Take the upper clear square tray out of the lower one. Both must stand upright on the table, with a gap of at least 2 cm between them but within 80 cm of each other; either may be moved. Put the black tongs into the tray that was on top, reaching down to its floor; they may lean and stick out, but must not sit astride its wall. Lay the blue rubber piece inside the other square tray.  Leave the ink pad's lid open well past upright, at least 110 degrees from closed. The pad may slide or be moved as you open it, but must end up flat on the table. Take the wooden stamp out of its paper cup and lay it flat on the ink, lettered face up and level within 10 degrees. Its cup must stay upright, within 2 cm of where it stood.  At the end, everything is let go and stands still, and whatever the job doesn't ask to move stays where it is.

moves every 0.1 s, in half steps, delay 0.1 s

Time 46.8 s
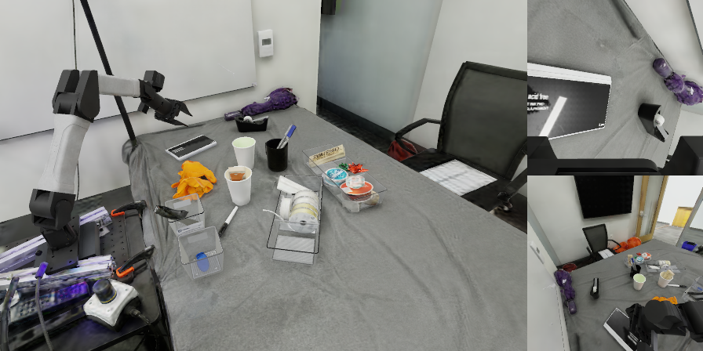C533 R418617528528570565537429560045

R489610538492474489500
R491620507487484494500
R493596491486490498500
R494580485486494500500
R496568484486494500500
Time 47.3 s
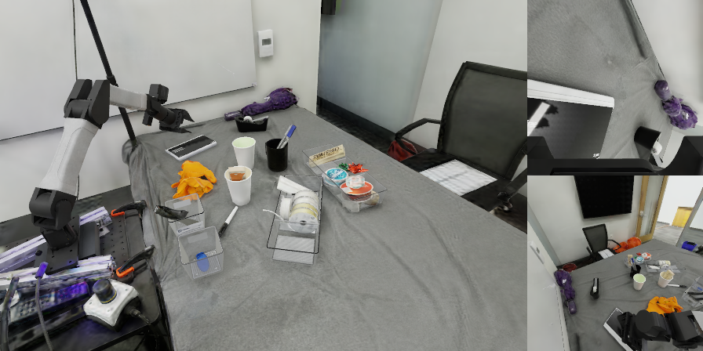C533 R417627536524568570525426563046

R496564486488496502500
R496564486488496502500
R496564484488498502500
R496558484488498502500
R498540488492498501500
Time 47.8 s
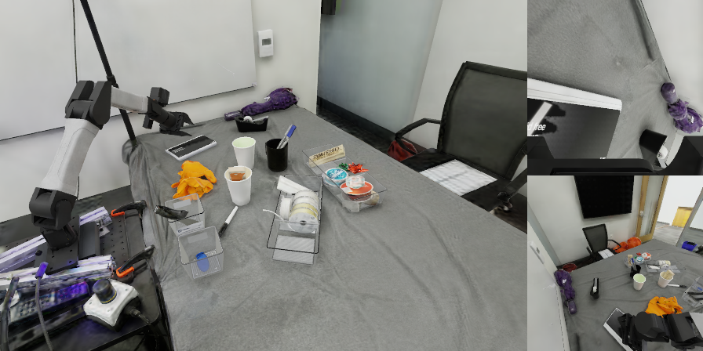C533 R417632535523570568525428565046

R501512496
R502492502
R503488504
R504490501
R504490501
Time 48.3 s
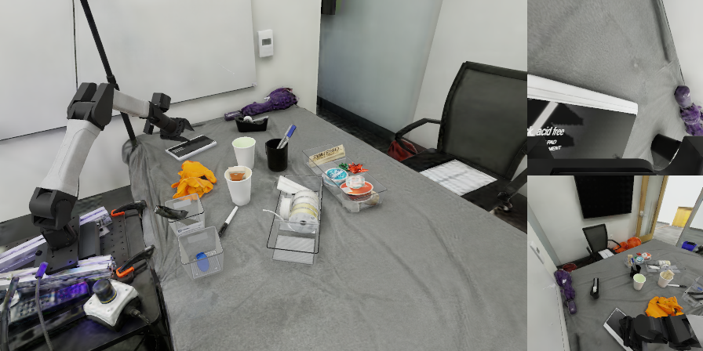C533 R416636534522572566524430568046

R502490502
R500492502
R502492502
R502492502
R500492502
R500492502
R500492502
R500492502
R500492502
R500492502
R500492502
R500492502
R500506502
R501518504
R500528502
R499540496
R497550492494500501500
R496558488492500501500
R496568486490502501500
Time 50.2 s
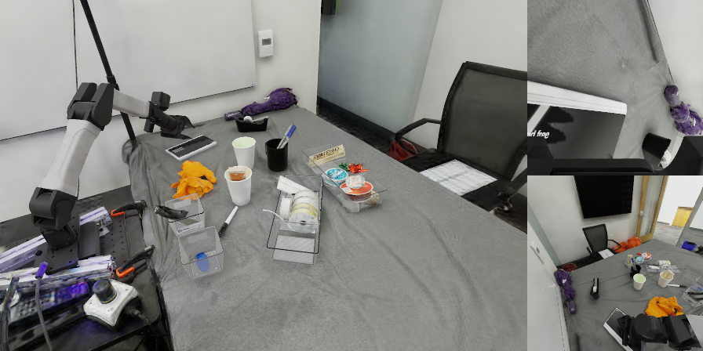C533 R417634537523568570523426564046

R496574484488502504500
R496578482486502504500
R496576482488500504500
R496566484490500501500
R496560484490500501500
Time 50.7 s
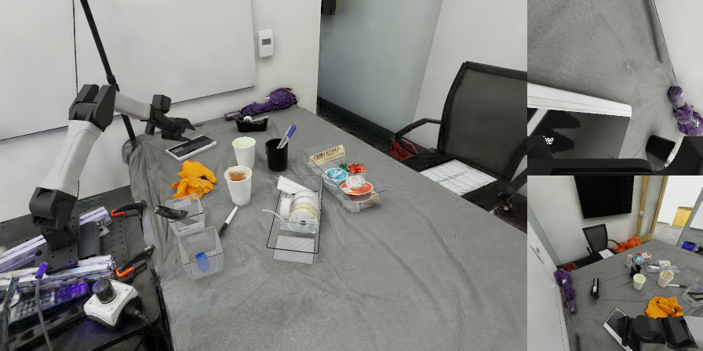C533 R417637537523568570523427564046

R496558482488502502500
R496558482488502504500
R496558482488500504500
R496552484490500501500
R499534490492500501500
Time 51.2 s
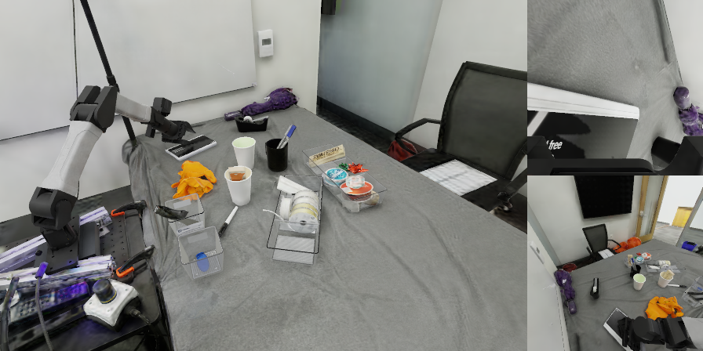C533 R416641536522570568523428566046

R499516496
R499516496
R499516496
R483516492
R468516488
R449516483
R430516477497500505500
R414516473493498509500
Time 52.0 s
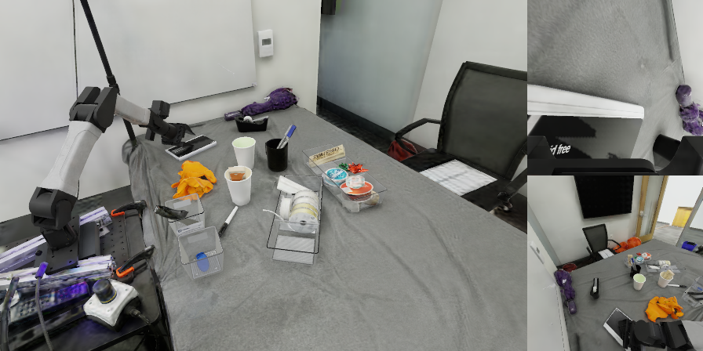C533 R416642535527568568522427565045

R404516475493496511500
R400514475496496513500
R400514475496496513500
R400514477496496513500
R400514477496494515500
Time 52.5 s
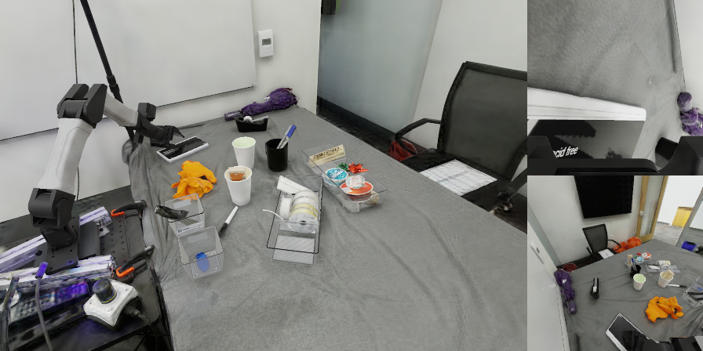C533 R404642531529568567521427565044

R402514477496494515500
R404514479498494514500
R437458496506494515500
R466402515514494514500
R480410503512490515500
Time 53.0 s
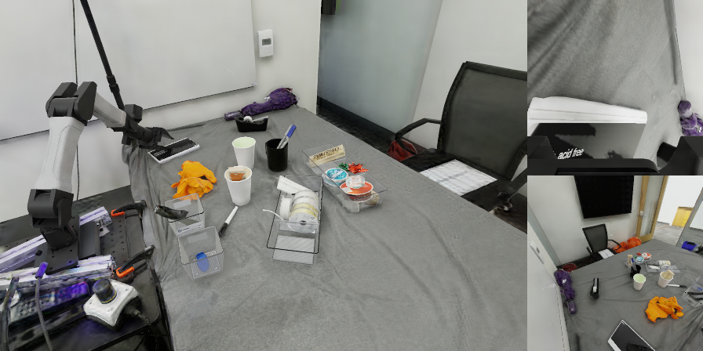C533 R393642528528569566521428566044

R489416493512488511500
R500416470513474506500
R510412454514460502500
R525412434514442498500
R532414421514428496500
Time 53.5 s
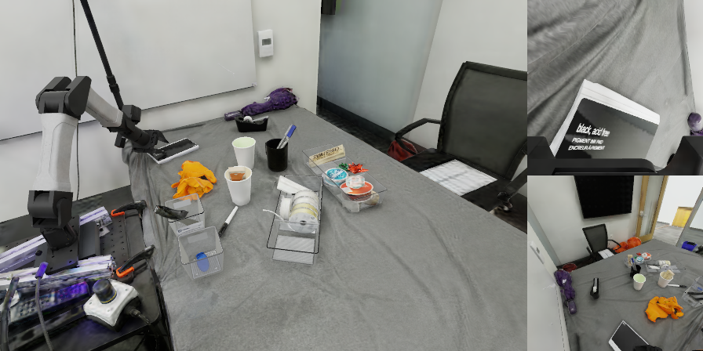C533 R392642518514574566517433572045

R523422430516424496500
R509428446520426495500
R493456475518440496500
R482484488512454498500
R485478506514470498500
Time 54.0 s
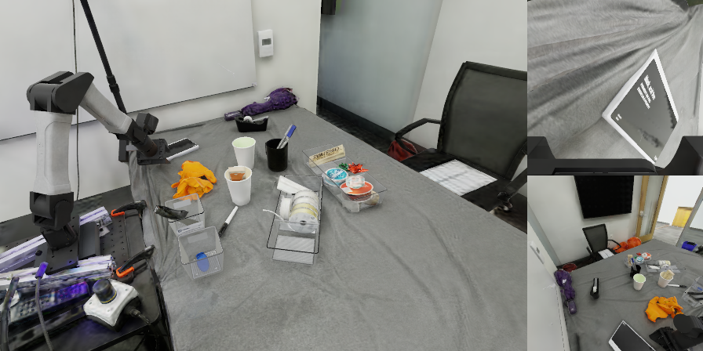C533 R398643500489576564493435576045

R490468514514482496500
R500468514512490496500
R504470512510494497500
R506470511510496497500
R507470509508498497500
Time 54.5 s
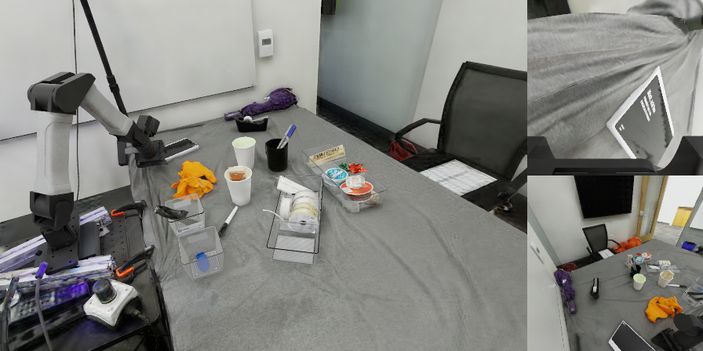C533 R396643500482574564486433573045

R507472509508498497500
R507472509508500499500
R505474509506500499500
R503476508506500499500
R503476508
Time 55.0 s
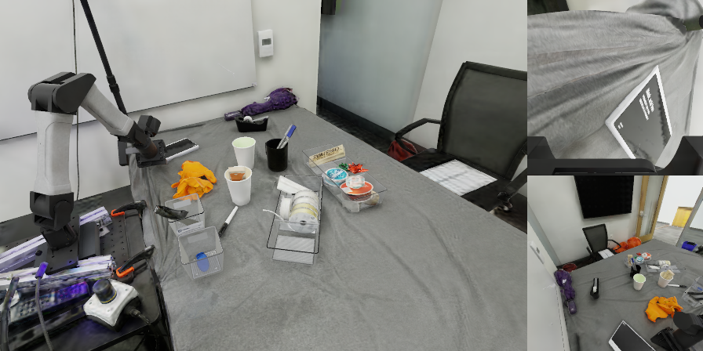C533 R396643500482574565485432572045

R503478508
R503486506
R503494504
hold
hold
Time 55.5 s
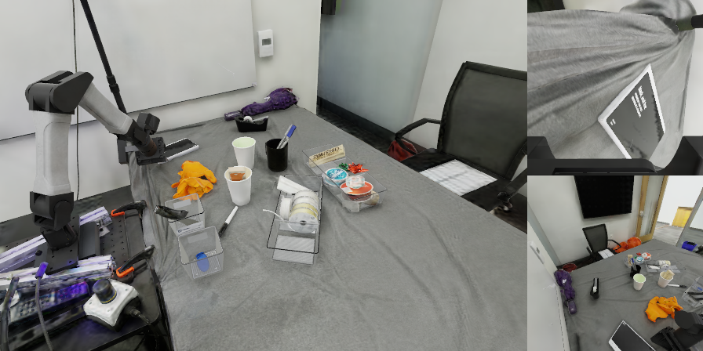C533 R397640501482572567485431571045

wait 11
R499504504
R497506508
R496510513
R492518513496502499500
R489526512494502501500
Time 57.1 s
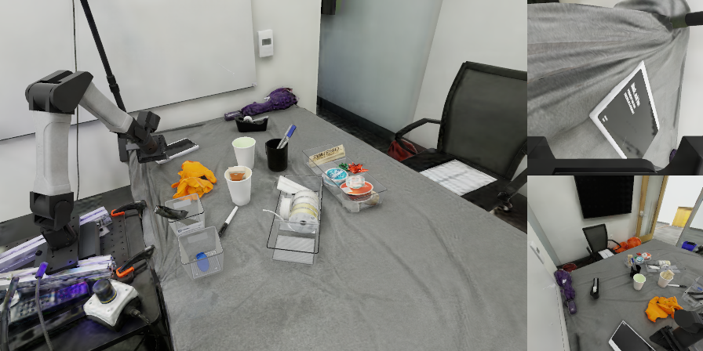C533 R397638503482571568484429569045

R491536509492502501500
R487546506490502501500
R484552504488504502500
R486552504488504500500
R489550506490504499500
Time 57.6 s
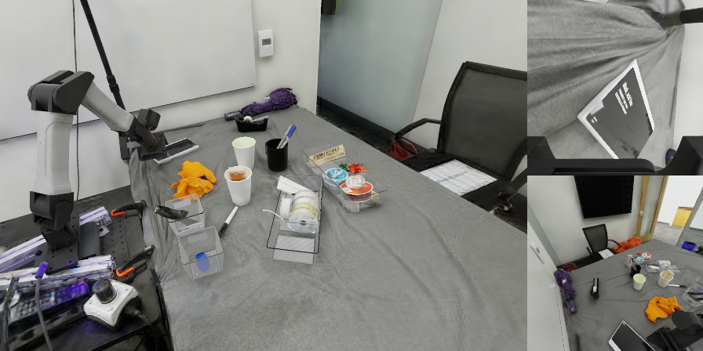C533 R397638507483570569485429569045

R490550503490504499500
R492552499490504499500
R492554497490502501500
R491556495490502501500
R491552493490502501500
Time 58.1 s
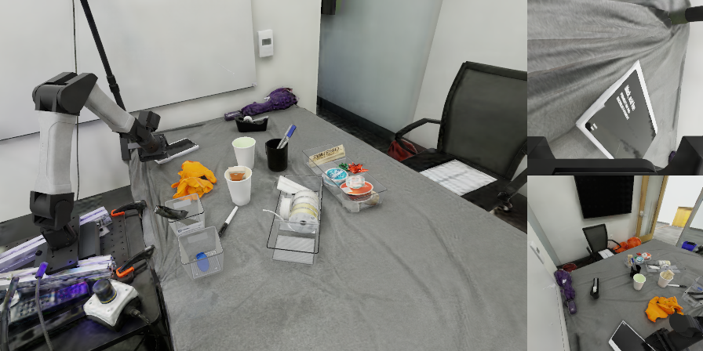C533 R397640508484571569485429569045

R491552493492502501500
R491552493492502501500
R490554489490502501500
R490560485488502502500
R490560487490502501500
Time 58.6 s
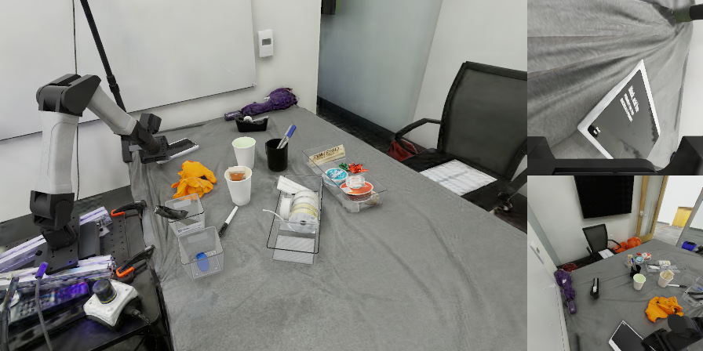C533 R397642509484570569485429569045

R488558487490502501500
R488556484488502502500
R488552484488502502500
R488548484488502502500
R488548484488502502500
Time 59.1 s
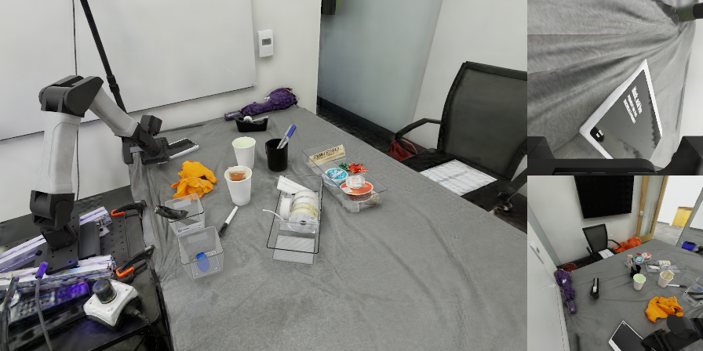C533 R397644510484570570485429568045

R488548484488502502500
R490542485490500501500
R500500500500500500500
hold
R500500498
R499498496
R497498496
R497496494
R497494494
R499492492
R497492490
R497490490
R497490490
R493494495502500502500
R488496500505502503500
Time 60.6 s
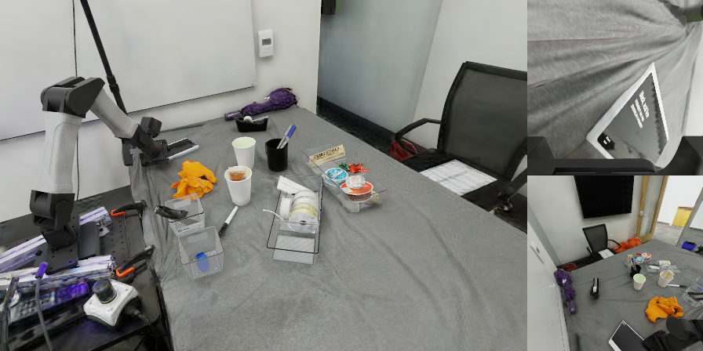C533 R396646509484571568485430570045

R484498504
R480506503503500504500
R480508503503500504500
R482510502503500504500
R465482509506496501500
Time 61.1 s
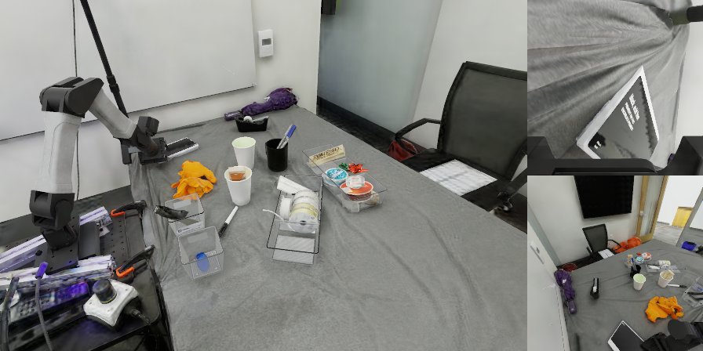C533 R394644512484567572486426566045

R450448517510490501500
R433476515506488503500
R431502513505488503500
R452468519513492504500
R474440518517498504500
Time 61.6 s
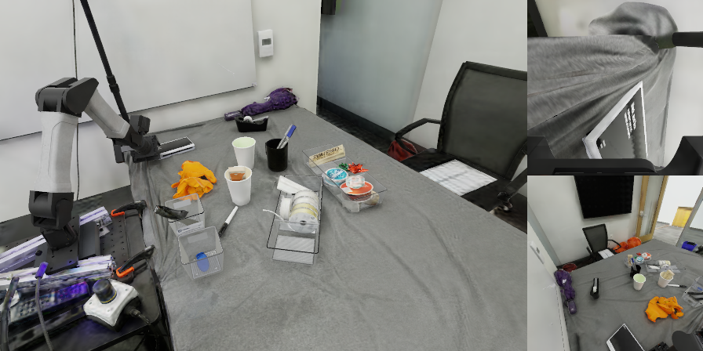C533 R384642516479564574483423562045

R487432512517500504500
R492418513517502504500
R488406514519500504500
R488400514521500503500
R486450514517500506500
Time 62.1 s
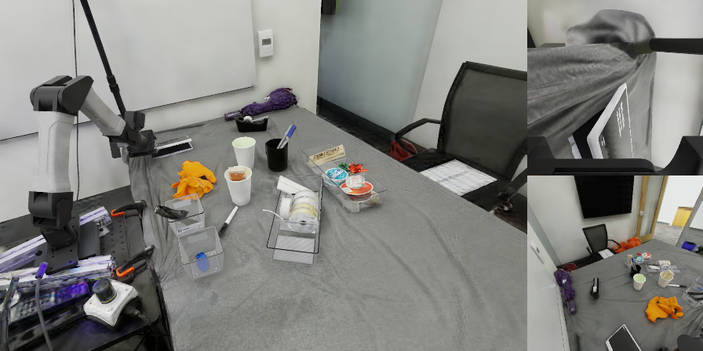C533 R382636519478558578485419557045

R484500514513500506500
R482528515511500509500
R478554513509500509500
R482544502522490515500
R487520496539482519500
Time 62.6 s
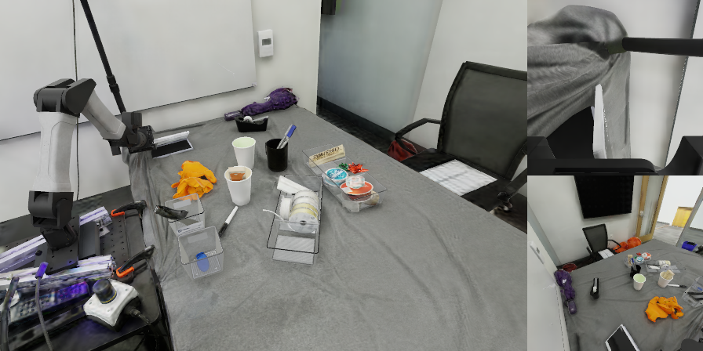C533 R380632525478543588488410541045

R488492502535480519500
R491482511523482517500
R482432533520486511500
R475382554523490507500
R469408569517494506500
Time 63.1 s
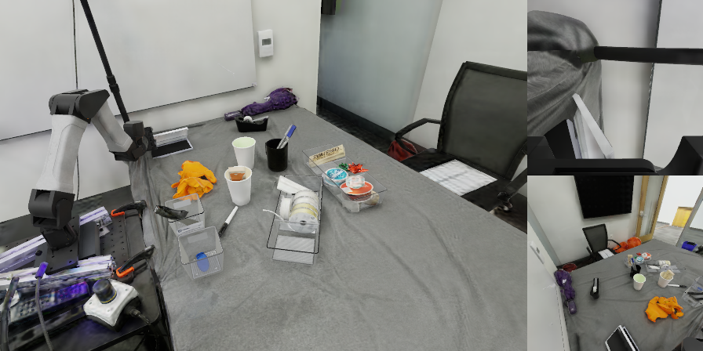C533 R378628529469520593493402519045

R459446572509496505500
R454466579506496503500
R458492580
R464520578498502502500
R468528577
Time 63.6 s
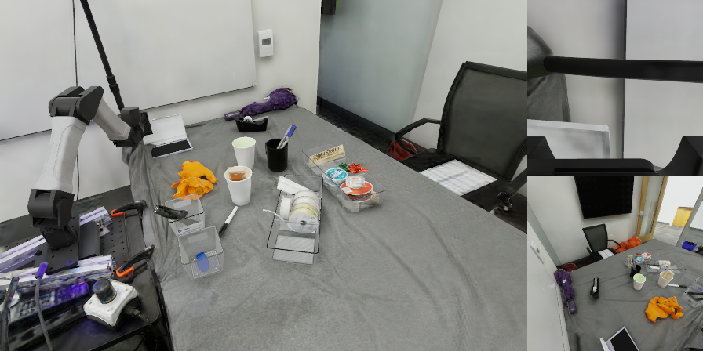C533 R369619546464514592495401513045

R476546558496502503500
R481560539492502501500
R493548519492502501500
R499528508
R503504506
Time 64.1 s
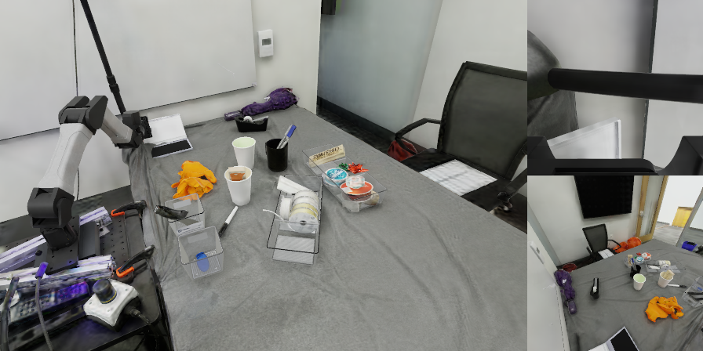C533 R364629555465517592496401516045

R503494506
R501494506
R501496506
R501498504
hold
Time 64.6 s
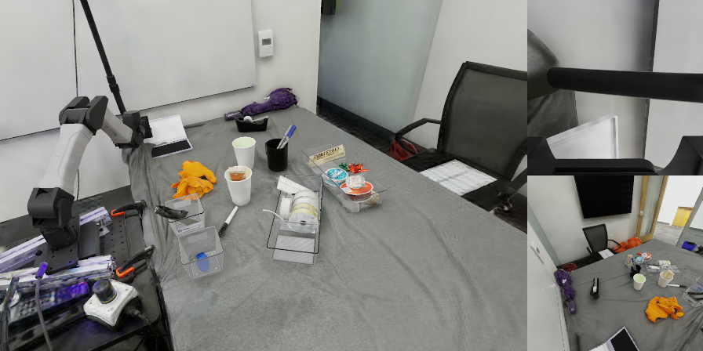C533 R364628555465516592496401516045

R500506500
R500506500
R500504500
hold
hold
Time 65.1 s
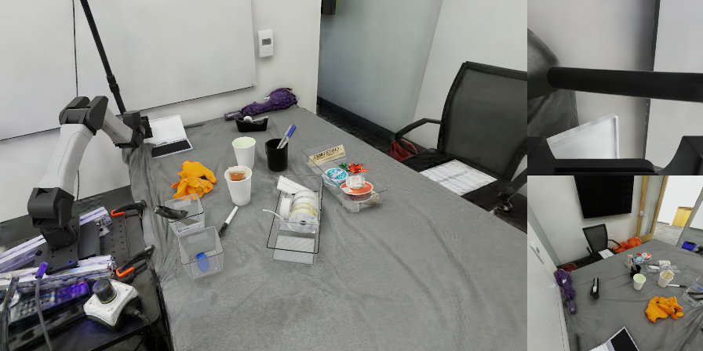C533 R364629555465517592496401516045

hold
R508458485506500499500
R516414470512500498500
R533398433510502501500
R546370409510504503500
R570360390510514511500
R585370379507522519500
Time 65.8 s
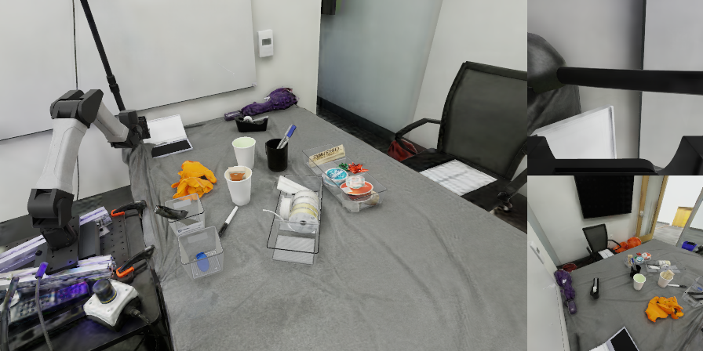C533 R368623545467518593497402518045

R591402370497536535500
R595428366488546548500
R605446365486562562500
R616454361486576573500
R624462360493586580505
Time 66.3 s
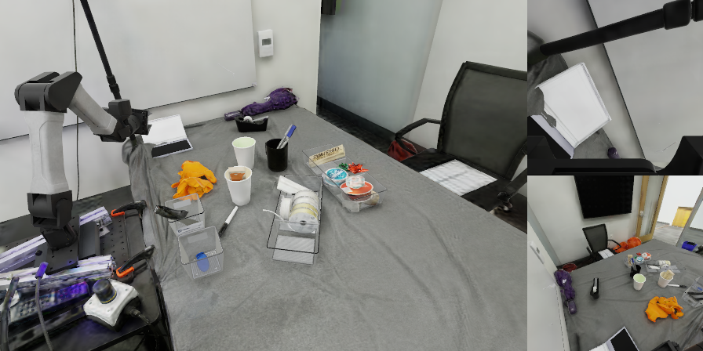C533 R384610520488521597527407524045

R630466355499594583505
R629472353509598584500
R627476349517602580500
R623478348525604577500
R618480347530604575500
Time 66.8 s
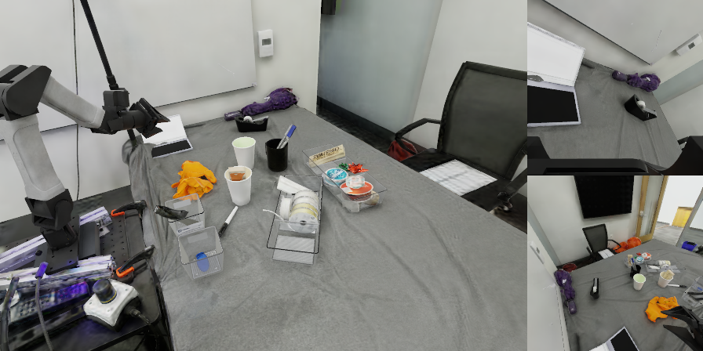C533 R407606494532531589575434496050

R619464353543604567500
R618450359553606559500
R614454359557606551506
R610456362561606544506
R609450366565602534505
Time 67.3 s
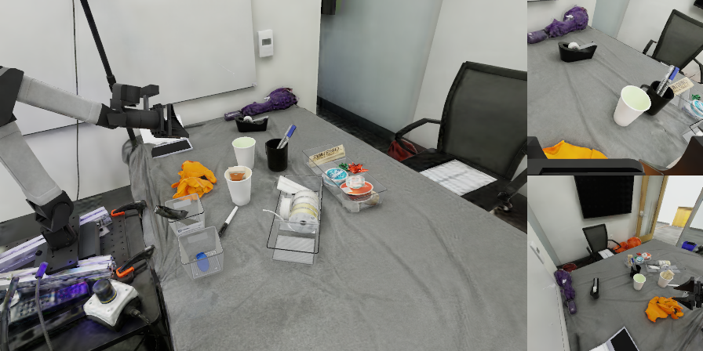C533 R430604466571540558570472434054

R605446369568600523500
R599468382561594516500
R592492391553588515500
R573502415542570510500
R558508434533554508500
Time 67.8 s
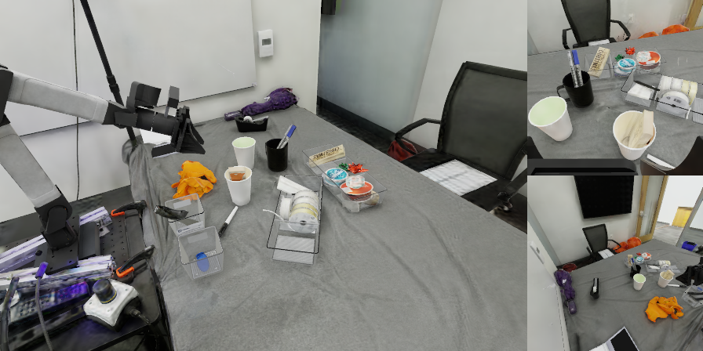C533 R451602442589542518517507402056

R533524457521532505500
R518538469510518503500
R508530483506510501500
R498526482503506504500
R493518481
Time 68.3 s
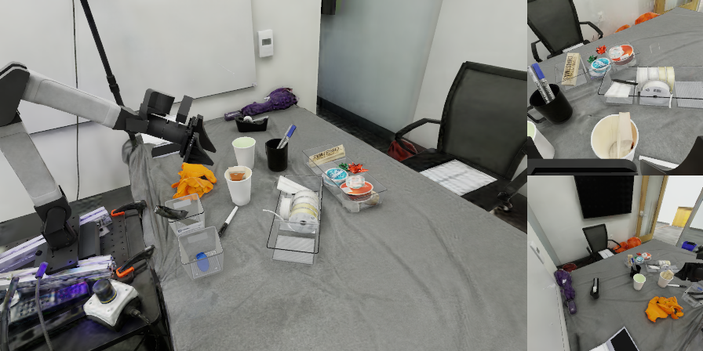C533 R458607437590543507499517401056

R493514481
R493514481
R493514481
R494510485
R497502490
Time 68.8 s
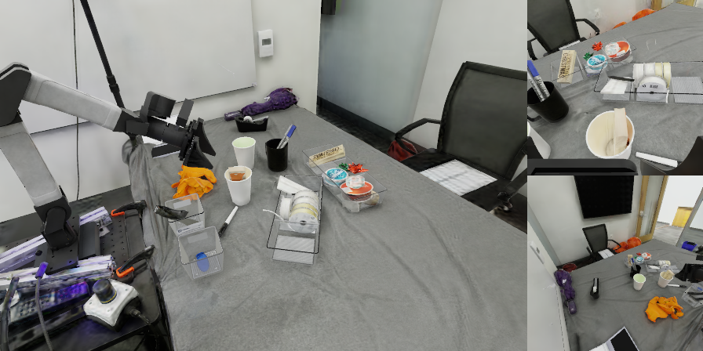C533 R457609435589545505497517401056

R499494496
R500492500
R500490502
R500490502
R500492502
R500492500
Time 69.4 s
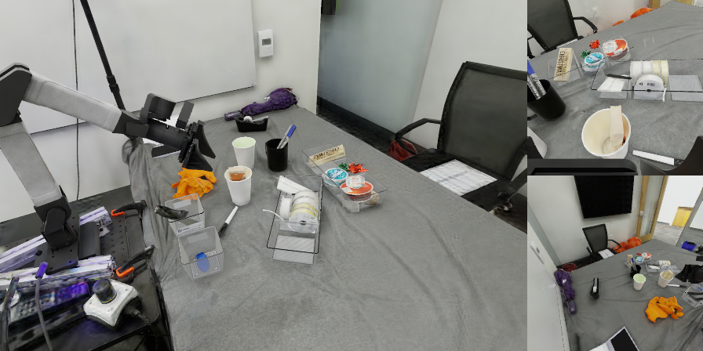C533 R457610434589546505497516401056

R500494500
hold
hold
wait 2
R512506500499500490500
R526512498499500480500
